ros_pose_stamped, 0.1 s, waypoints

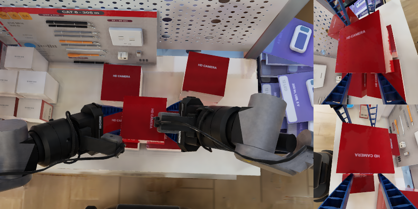R 315 -35 192, 15 57 -80, 98 -2 18, 51. L 314 91 181, 36 -67 -65, -87 1 -50, 51. Camera 198 -8 994, 19 1 -98, 4 -100 0
right_pose: {position: {x: 0.3153, y: -0.0347, z: 0.1922}, orientation: {x: -0.658, y: -0.684, z: -0.274, w: 0.151}}
right_gripper: {position: 0.0510}
left_pose: {position: {x: 0.3139, y: 0.0907, z: 0.1805}, orientation: {x: 0.569, y: -0.707, z: 0.413, w: 0.077}}
left_gripper: {position: 0.0507}

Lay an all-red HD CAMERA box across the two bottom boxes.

right_pose: {position: {x: 0.3103, y: -0.0259, z: 0.1872}, orientation: {x: -0.655, y: -0.685, z: -0.276, w: 0.158}}
right_gripper: {position: 0.0501}
left_pose: {position: {x: 0.3092, y: 0.0871, z: 0.1774}, orientation: {x: 0.563, y: -0.706, z: 0.421, w: 0.084}}
left_gripper: {position: 0.0497}
